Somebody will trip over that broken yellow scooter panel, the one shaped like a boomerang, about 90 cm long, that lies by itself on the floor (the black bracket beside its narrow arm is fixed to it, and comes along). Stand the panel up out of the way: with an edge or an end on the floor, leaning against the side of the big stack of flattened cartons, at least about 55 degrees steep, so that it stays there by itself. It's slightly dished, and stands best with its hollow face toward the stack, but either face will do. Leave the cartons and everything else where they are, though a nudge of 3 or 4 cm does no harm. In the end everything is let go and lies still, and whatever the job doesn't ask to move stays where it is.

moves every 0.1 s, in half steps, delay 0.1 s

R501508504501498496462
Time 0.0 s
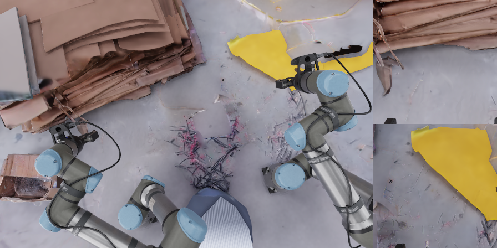C574 R583740359491588547598499521087 L369739305487586549597500525088

R504518511501496492462
R507538521505490483464
R509550530508486477481
R512566538510482467500
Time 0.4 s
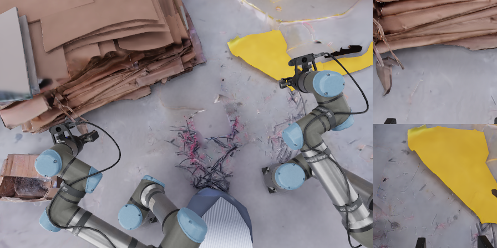C574 R584744361495587548597492525051 L369739305487586549597500525088

R515572543510480465500
R515578545508478463500
R515576545510478463500
R513576545510478463500
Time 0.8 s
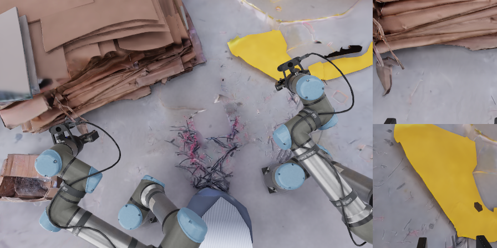C574 R587757369508584554588469535050 L369739305487586549597500525088

R515578545510478463500
R515578545510480463500
R515578545510480461500
R513578545510480461500
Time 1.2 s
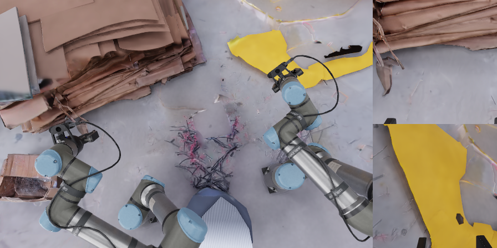C574 R590771377519577561573447543050 L369739305487586549597500525088

R515580545508478463500
R515586545510478463500
R515592545510478463500
R515604543510480463500
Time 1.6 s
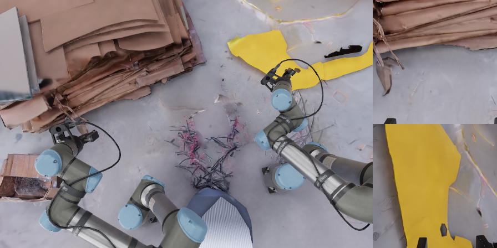C574 R592784385527568568555431548050 L369739305487586549597500525088

R514612541508480465500
R513610533507484471500
R512602528506488475500
R509584522505490483500
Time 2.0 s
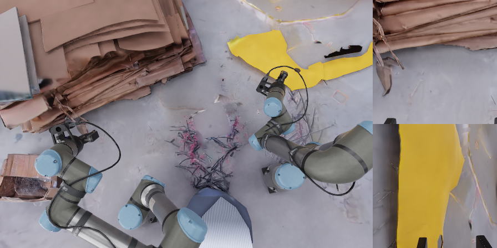C574 R594804392531557576532419548050 L369739305487586549597500525088

R507572517503492484500
R505548509502494490500
R503536507501498492500
R501516504
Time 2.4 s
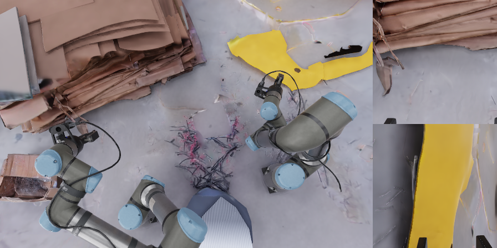C574 R596817396533552579521415548050 L369739305487586549597500525088

R500506502
hold
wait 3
R504514501
R506528501
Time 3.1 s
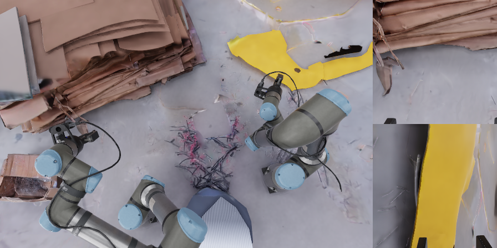C574 R596819396533551579520414547050 L369739305487586549597500525088

R510550502
R512558502
R513558504
R511552506
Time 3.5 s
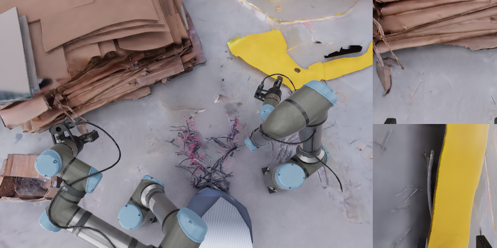C574 R597828396533551579520414547050 L369739305487586549597500525088

R512538514
R515526521
R515512529
R515506531
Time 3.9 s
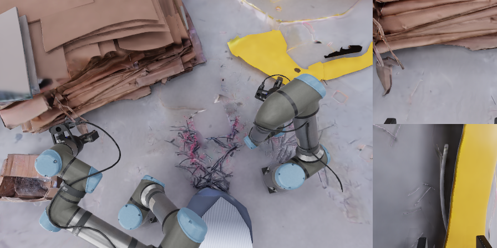C574 R600834399533551579520414547050 L369739305487586549597500525088

R515504533
R515504531
R513506529
R512504526
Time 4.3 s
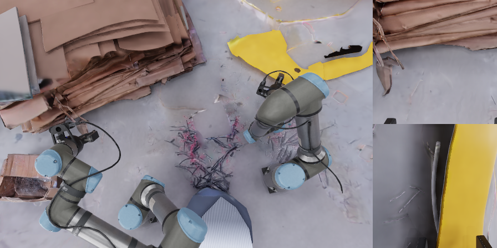C574 R602834405533551579520414547050 L369739305487586549597500525088

R511504522
R509504518
R507502509
R504502503
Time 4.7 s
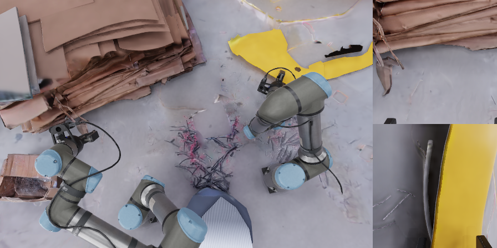C574 R604834409533551579520414547050 L369739305487586549597500525088

hold
hold
R500490500
R500480500502500498500
R500462502507500495500
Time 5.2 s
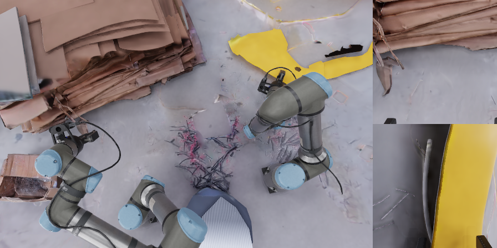C574 R604834409534551579520414547050 L369739305487586549597500525088

R499450504509500493500
R499438506510502491490
R499436508509502493490
R500438510512500490483
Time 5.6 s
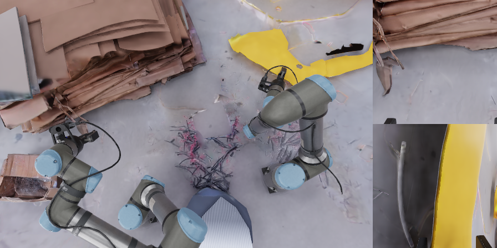C574 R604825410536546581517411543045 L369739305487586549597500525088

R500438514516500490493
R501438516520500487485
R499438518520500487492
R502428525521498485467
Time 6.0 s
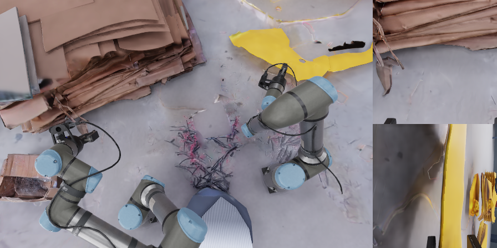C574 R604815412539537585512407535033 L369739305487586549597500525088

R503418531521498485475
R511402532514494488476
R520390528506492489490
R524384512489486494491
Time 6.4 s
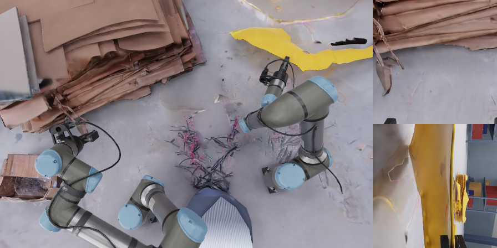C574 R605801417540523589502403524009 L369739305487586549597500525088

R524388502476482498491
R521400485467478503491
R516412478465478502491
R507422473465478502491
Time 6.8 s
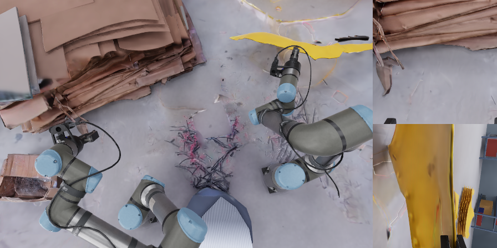C574 R609780417529536589496408539009 L369739305487586549597500525088

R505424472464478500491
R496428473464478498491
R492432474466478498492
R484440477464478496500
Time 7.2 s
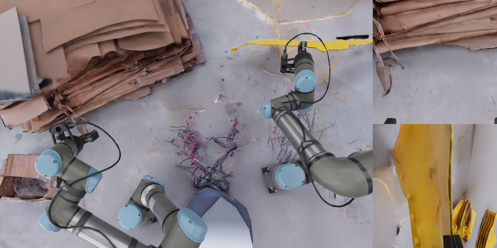C574 R610768413519554582490418556004 L369739305487586549597500525088

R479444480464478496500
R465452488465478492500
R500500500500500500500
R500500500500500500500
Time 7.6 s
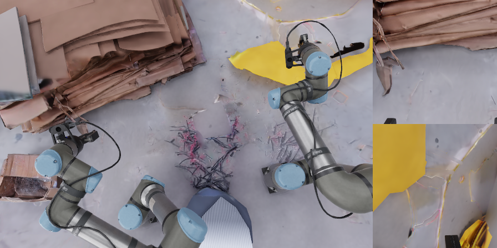C574 R606757409510571569479433571000 L369739305487586549597500525088

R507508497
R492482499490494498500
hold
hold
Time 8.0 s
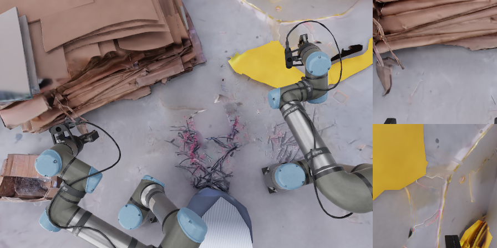C574 R606758409510571569479433571000 L369739305487586549597500525088

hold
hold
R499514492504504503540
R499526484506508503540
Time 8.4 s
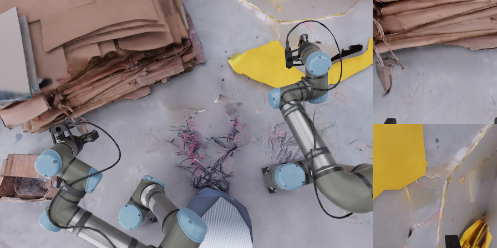C574 R606758409510571569479433571001 L369739305487586549597500525088

R497554467511518506540
R497570459513522506540
R495594446519530509527
R496604440521532510514
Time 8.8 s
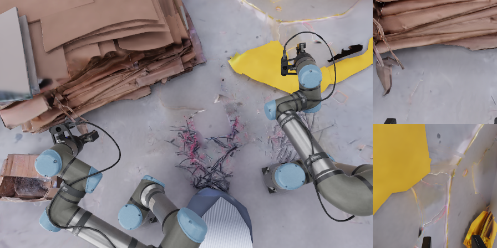C574 R606768403515567573490428568048 L369739305487586549597500525088

R494612436523534510500
R496610439521532510500
R495614442519530509500
R497616447517528509500
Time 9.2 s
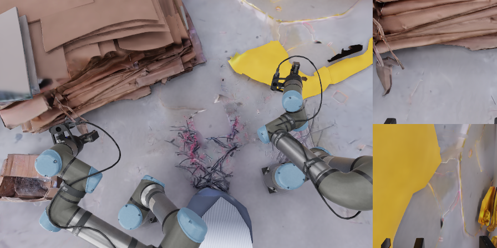C574 R605788392527558577508419558055 L369739305487586549597500525088

R497610455515524507500
R496602463513520506500
R496584473510514504500
R498572477508512503500
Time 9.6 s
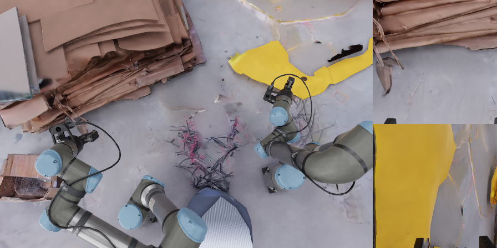C574 R605808384536552577520415549055 L369739305487586549597500525088

R500548486504508503500
R500536490504506503500
R499514496
R498506498
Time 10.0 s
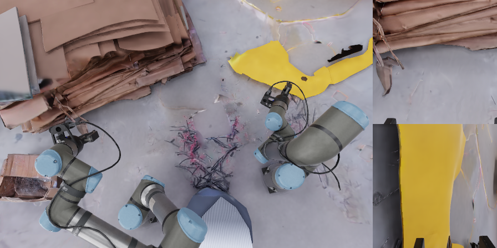C574 R605817381539551577523414545055 L369739305487586549597500525088

hold
hold
hold
R500516500
R500532500
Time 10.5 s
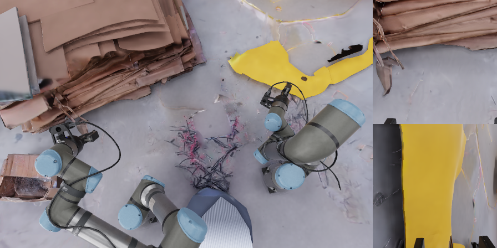C574 R604817381539550577524414545055 L369739305487586549597500525088

R500552500
R500560498498498498500
R500562500
R502556502
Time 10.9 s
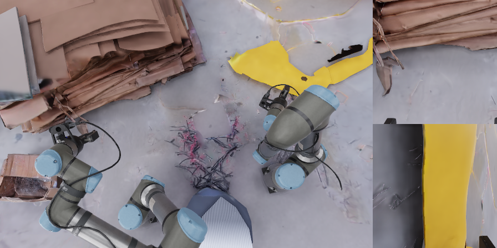C574 R604826381539550577523414545055 L369739305487586549597500525088

R506540513
R513528522
R515512531
R517508531
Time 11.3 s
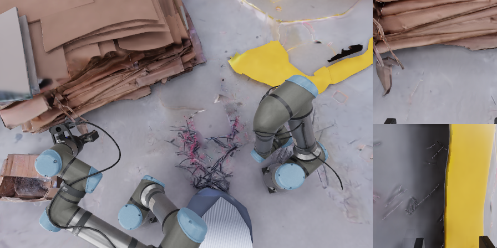C574 R606833384539551577522414545055 L369739305487586549597500525088

R517502531
R519504532
R517502531
R515504529
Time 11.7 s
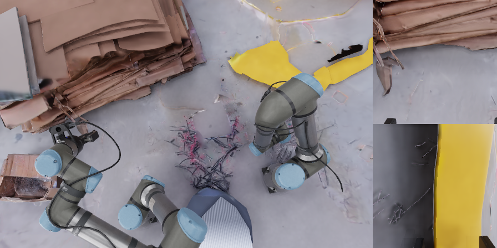C574 R609834390539551577522414545055 L369739305487586549597500525088

R513502522
R509502518
R505502509
R501502504
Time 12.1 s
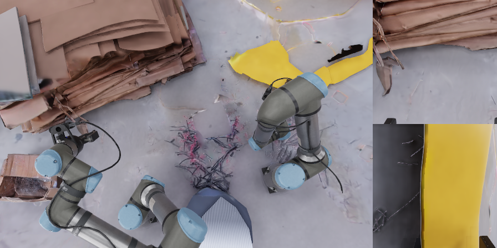C574 R611834394539551577522414545055 L369739305487586549597500525088

hold
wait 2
R502490500
R502480502498502498500
R501460504499502496500
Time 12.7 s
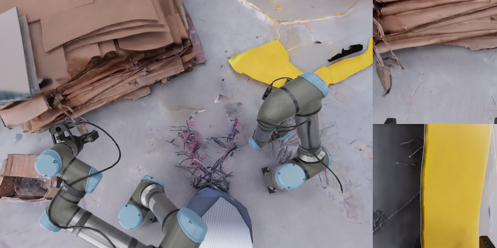C574 R611834394539551577522414545055 L369739305487586549597500525088

R501448506499502494500
R500432512499502492500
R501426516499502492500
R500414522504502488500
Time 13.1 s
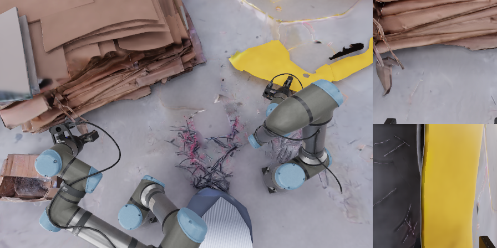C574 R611824395543550575519414546055 L369739305487586549597500525088

R500410524508500487500
R499404530511500486500
R498402536511498486500
R497400544508494487500
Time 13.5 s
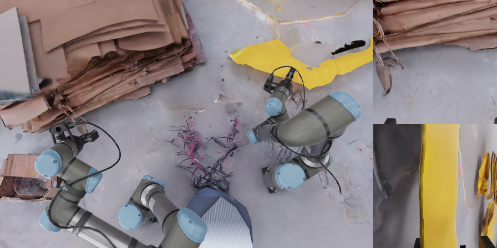C574 R612810399546544577513411543055 L369739305487586549597500525088

R496402548504490488500
R495406556497488491500
R494412560493486495500
R493418568484484499500
